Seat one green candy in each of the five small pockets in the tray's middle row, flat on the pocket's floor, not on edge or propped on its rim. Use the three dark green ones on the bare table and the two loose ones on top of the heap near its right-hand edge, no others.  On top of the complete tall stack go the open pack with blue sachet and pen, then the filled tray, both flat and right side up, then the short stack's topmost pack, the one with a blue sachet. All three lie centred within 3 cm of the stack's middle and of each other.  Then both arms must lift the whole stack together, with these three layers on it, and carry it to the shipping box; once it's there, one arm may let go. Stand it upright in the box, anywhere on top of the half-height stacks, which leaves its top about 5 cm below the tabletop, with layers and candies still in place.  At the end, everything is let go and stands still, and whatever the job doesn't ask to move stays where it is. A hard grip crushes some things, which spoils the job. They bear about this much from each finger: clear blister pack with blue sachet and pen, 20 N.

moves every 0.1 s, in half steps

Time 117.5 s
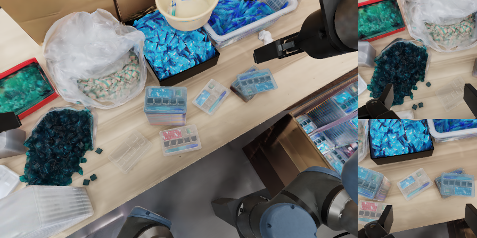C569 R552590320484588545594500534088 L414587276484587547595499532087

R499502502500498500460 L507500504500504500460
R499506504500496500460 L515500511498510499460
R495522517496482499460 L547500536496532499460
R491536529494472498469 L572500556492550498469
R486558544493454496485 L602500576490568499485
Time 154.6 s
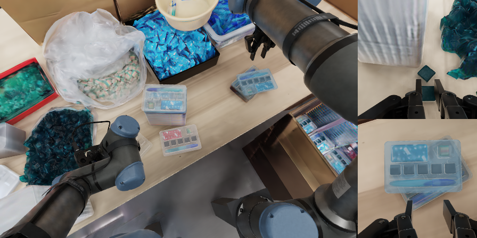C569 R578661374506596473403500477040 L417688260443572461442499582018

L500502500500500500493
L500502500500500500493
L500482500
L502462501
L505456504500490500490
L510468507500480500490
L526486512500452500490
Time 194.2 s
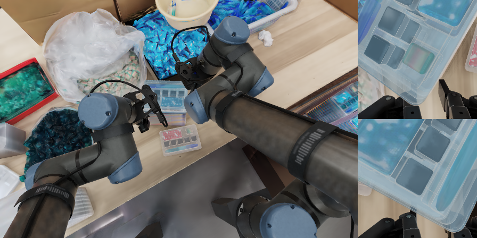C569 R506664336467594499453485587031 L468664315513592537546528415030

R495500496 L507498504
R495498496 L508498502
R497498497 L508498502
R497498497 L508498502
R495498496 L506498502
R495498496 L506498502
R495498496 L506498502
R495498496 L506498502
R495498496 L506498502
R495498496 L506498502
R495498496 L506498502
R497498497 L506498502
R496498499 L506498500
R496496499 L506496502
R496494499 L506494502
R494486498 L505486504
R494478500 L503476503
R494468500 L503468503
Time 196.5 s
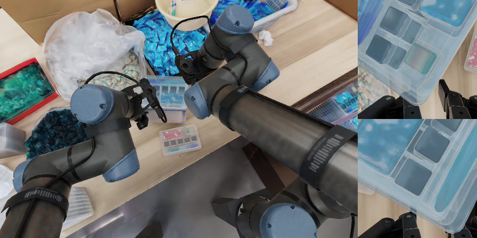C569 R506657336467594498453485587031 L468656316513592537546528415030

R496492499 L506494502
R496494501 L506496502
R494496500 L506496502
R494496500 L506496502
R494496498 L506496502
R496496499 L506496502
R496496499 L506496502
R496496499 L506496502
R494496498 L506496502
R494496498 L506496502
R496496499 L506496502
R496496499 L506496502
R494496498 L506496502
R496496499 L508496502
R499496497 L510496501
R512496495 L521496500
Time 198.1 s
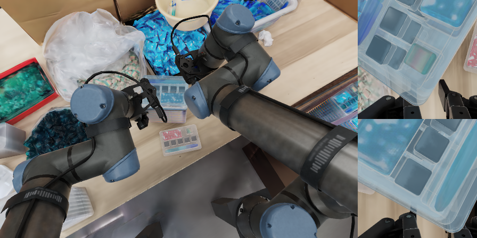C569 R507656336467594498453485587031 L469656315513592537546528415030

R523498495 L532496498
R547498490499502502500 L556498495
R562498488 L569498492503504499500
R585496483499504502500 L591498491
R594496481500504500500 L600496489501506498500
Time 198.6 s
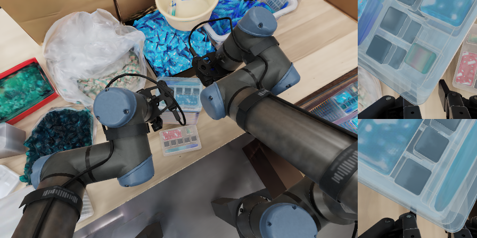C569 R518656334466594499454485587031 L480656314514592538545528415030

R605498478500506500500 L610496489500508500500
R607498479500506500500 L610498490500510500500
R610498478499508502500 L611498493503510499500
R608498477499510502500 L611498495501510498500
R610498478499512502500 L611496495501512498500
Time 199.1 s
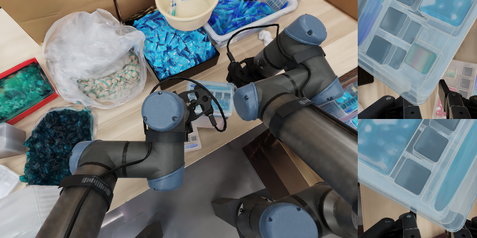C569 R544656329467594501459485590031 L504656312516592537539528412030

R610498478499512502500 L611496495500512500500
R610498476499512502500 L613498495501514498500
R610498476500514500500 L611498499500514500500
R610498476500514500500 L611496501501516498500
R610498476500516500500 L611496501503518499500
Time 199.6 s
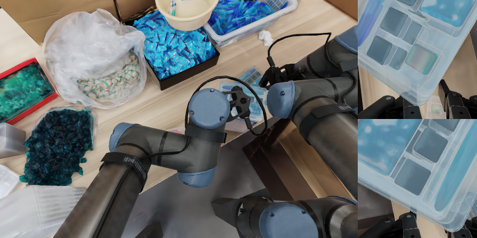C569 R572656324467594504470485594031 L531656311520592534529528408030

R611500474499516502500 L611498499501520498500
R611498474501518503500 L611498501500520500500
R610498476501520503500 L612496504500520500500
R608498475500522500500 L612498504500520500500
R610500476500522500500 L613498506501522498500
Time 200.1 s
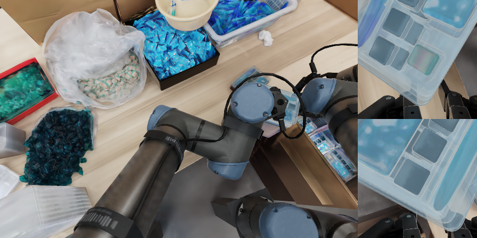C569 R598656318468594510485485598031 L555656312525592531515528405030

R611500474500522500500 L614498504501524498500
R609500473499524502500 L615498507501526498500
R609498473499526502500 L615498507500528500500
R607498473500526500500 L617498509500528500500
R607498473500526500500 L617498509500530500500
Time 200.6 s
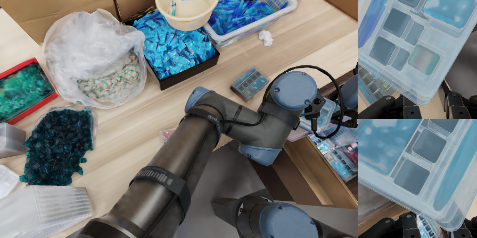C569 R623656311471594516505485599031 L580655314531592525495528404030

R605500472500528500500 L618500510501530498500
R607500473499530502500 L620498510499532497500
R605500474502532501500 L622500511499532497500
R602498475502532501500 L622498511498534499500
R601498473502534501500 L624500512500534500500
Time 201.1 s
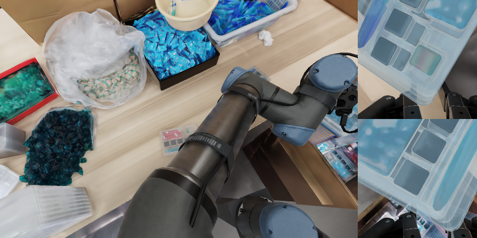C569 R647656305476594523528485595031 L606655317536592517472528408030

R601498473499534502500 L626498512500536500500
R598498474499536502500 L629500511501536498500
R596500476500536500500 L629500511499538497500
R594500475502536501500 L629500511499538497500
R589498476502536501500 L629498509498540499500
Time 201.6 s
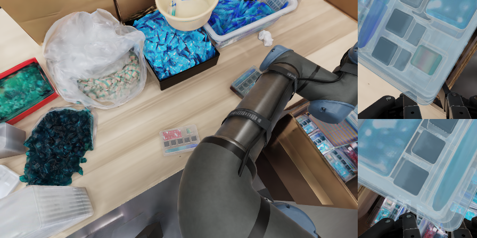C569 R668656299482594528552485584031 L631655321540592507450528418030

R577500480502534501500 L615502507500536500500
R566502485500530500500 L601504505500532500500
R547516492500522500500 L575518501499522497500
R533528494500516500500 L559530498499518497500
R515554498502508501500 L533556494498510499500
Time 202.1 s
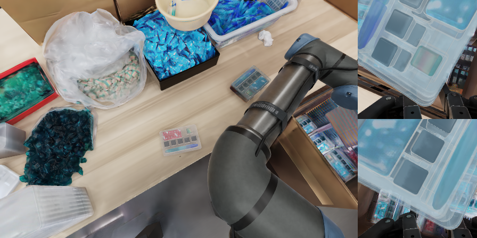C569 R682659295489594531568485571031 L651658324540592499434528430030

R508570500 L523570493500506500500
R501586503 L509586490
R499590504 L507592490
R497594503 L507596490
R497594503 L507596492
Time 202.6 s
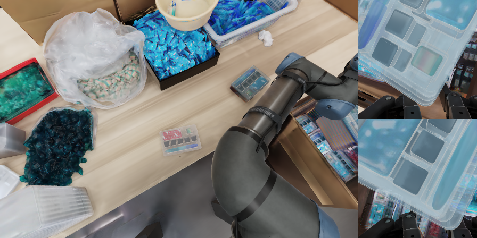C569 R683677294489594532570484570031 L653676324540592498433528432030

R497594503 L507596492
R497596503 L505596491
R497596503 L507596492
R497596503 L507596492
R497592503 L507592492
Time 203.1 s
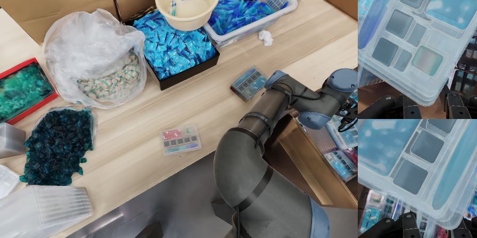C569 R683701294489594532570484570031 L653700324540592498433528432030

R497588503 L505590491
R497572503 L505574491
R497558503 L505560491
R497534503 L507536492
R497520503 L507520492
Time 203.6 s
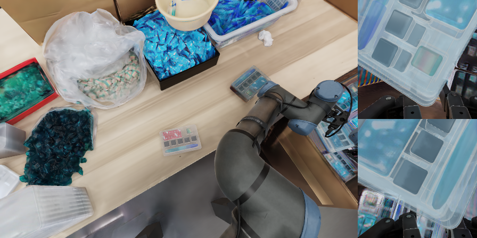C569 R683714294489594532570485570031 L653714324540592498433528432030

R497506503 L507504492
R497502503 L507502492
R497500503 L507500492
R497500503 L507500492
R497500503 L507500492
R497500503 L507500492
R497500503 L507500492
R497500503 L507500492
R497500503 L507500492
R497500503 L507500492
R497500503 L507500492
R497500503 L507500492
R497500503 L507500492
R496502505 L507500492
R494502505 L507502492
R496508505 L507508492
R496512505 L507512492
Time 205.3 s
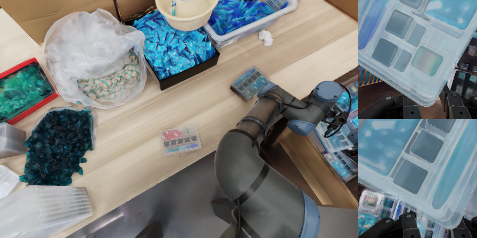C569 R683716294489594532570485570031 L653715324540592498433528432030

R496514505 L507514492
R496512505 L506512494
R497512503 L506512494
R497512503 L504512495
R497510501 L501512496
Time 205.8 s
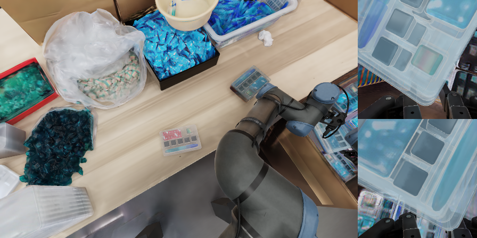C569 R683718294489594532570484570031 L653717324540592499433528432030

R497508501 L499514497
R500504500499500502526 L497514497498502499526
R500502500500500500526 L496510499498502499526
R501500498500500500525 L498504499498500499525
R501500496500500500512 L499500504500500500513
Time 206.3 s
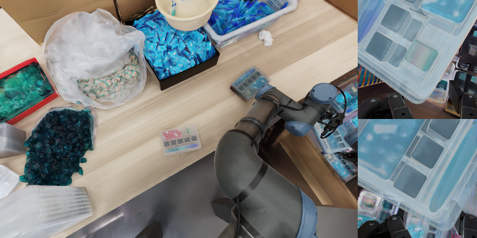C569 R683719294489594532570485570056 L653718324541591497432528432055

R502498494 L503498503
R502496494 L503496503
R501496498
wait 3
R500496500 L500498500
R500492500 L500496500
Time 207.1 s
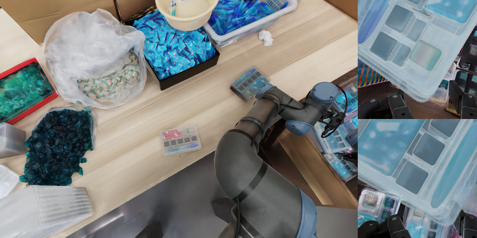C569 R683718293488594532570485570057 L653718325540591498432528432055

R500476500 L500476500
R500460500 L502458501
R500430500 L502424501
R500412500 L502406501
R500394500 L500388500
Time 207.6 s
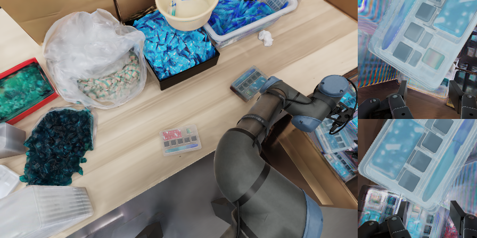C569 R683705293488594532570485570057 L653705325540592497432528432055

R502390501 L500384500
R502386501 L502378501
R502386501 L502378501
R502390501500500500532 L502384501500500500532
R502394501500500500532 L502388501500500500532
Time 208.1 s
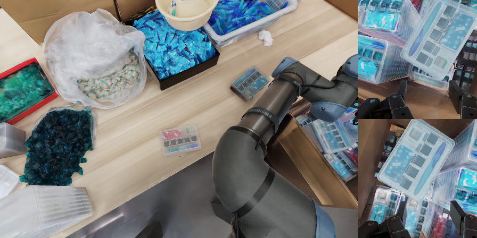C569 R683680293488594531570485570063 L653680325540592497432527432062

R502416501500500500531 L502410501500500500532
R502434501501500498518 L500428500501500498519
R502464501501500498506 L500456500501500498506
R502480501 L502472501
R502494501 L501486503
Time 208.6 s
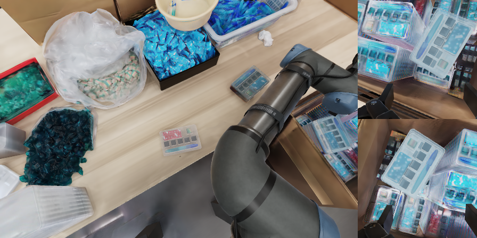C569 R683669293489594532570485570088 L653669325540591497432528432087

R502496501 L499490502
L499496502
L499496502
L499496502
hold
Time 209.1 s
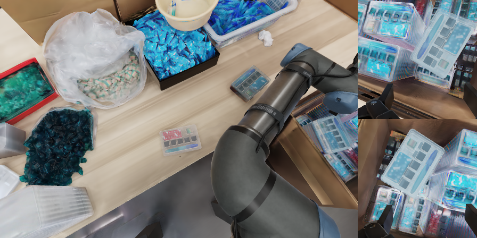C569 R683669293489594532570485570088 L653668325541591497432528432087

hold
hold
hold
hold
hold
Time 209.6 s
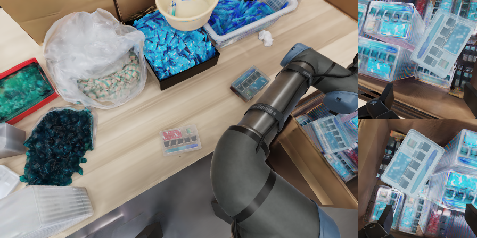C569 R683669293489594532570485570088 L653668325541591497432528432087

hold
hold
hold
hold
hold
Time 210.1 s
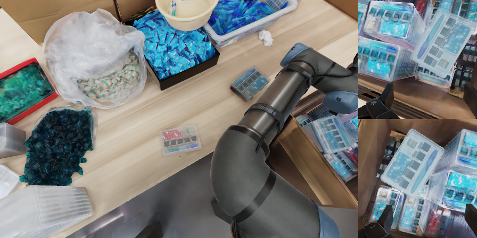C569 R683669293489594532570485570088 L653668325541591497432528432087

done
